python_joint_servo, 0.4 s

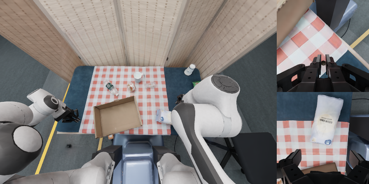R joints 0 -40 0 -152 0 112 45, 332 -252 319, -1 1 -100, -100 1 1, 85. L joints 9 12 29 -137 -9 119 132, 298 476 99, -35 -32 -88, -74 68 4, 8. Camera 207 -21 873, 40 1 -91, 1 -100 -1
right.servo_j([-0.002, -0.694, -0.004, -2.660, 0.003, 1.954, 0.782])
right.gripper.move(0.085)
left.servo_j([0.164, 0.217, 0.504, -2.383, -0.157, 2.073, 2.309])
left.gripper.move(0.008)

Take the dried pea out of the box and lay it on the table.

left.servo_j([0.185, 0.328, 0.465, -2.393, -0.276, 2.179, 2.390])
left.gripper.move(0.000)
